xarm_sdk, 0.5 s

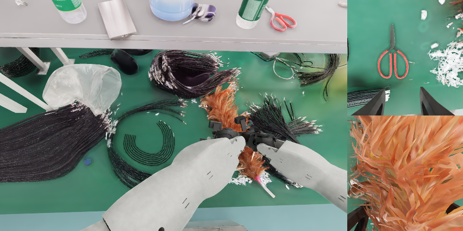R 657 -39 30, 40 11 -91, 26 -97 0, 89. L 562 133 144, 7 0 -100, -17 -99 -1, 40. Base. Camera 449 296 758, 41 -5 -91, -4 -100 4
right.set_servo_cartesian([656.7, -39.2, 30.0, -179.9, -24.6, 14.7])
right.set_gripper_position(843)
left.set_servo_cartesian([562.3, 132.6, 143.7, -179.5, -3.9, -9.9])
left.set_gripper_position(382)
base.move(0.0, 0.0, 0.0)

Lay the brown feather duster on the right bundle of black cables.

right.set_servo_cartesian([659.5, -42.8, 31.2, -180.4, -24.6, 14.9])
right.set_gripper_position(443)
left.set_servo_cartesian([562.3, 132.6, 143.7, -179.5, -4.0, -9.9])
left.set_gripper_position(376)
base.move(-0.1, 0.0, 0.0)
